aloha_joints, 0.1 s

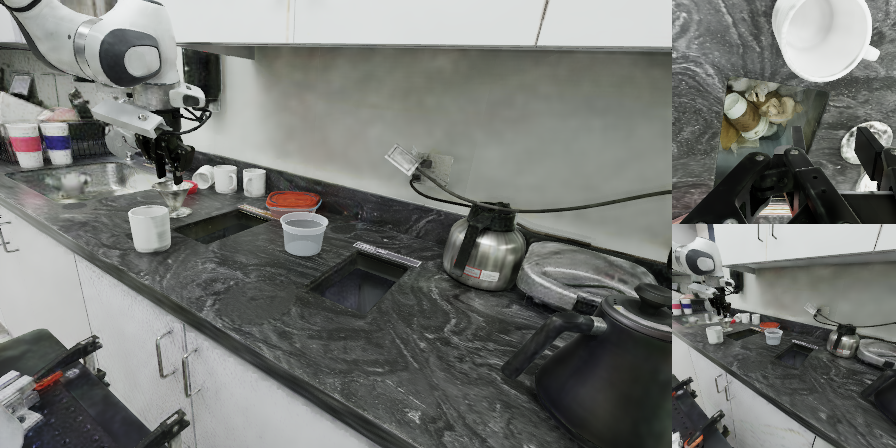R joints 16 -9 12 -144 15 149 2, 452 247 161, 16 21 -96, -24 96 17, 42. Camera 11 -469 369, 80 47 -36, 54 -84 8
[0.276, -0.161, 0.202, -2.505, 0.259, 2.592, 0.033, 0.48]

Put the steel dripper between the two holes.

[0.294, -0.018, 0.181, -2.366, 0.458, 2.590, -0.031, 0.48]
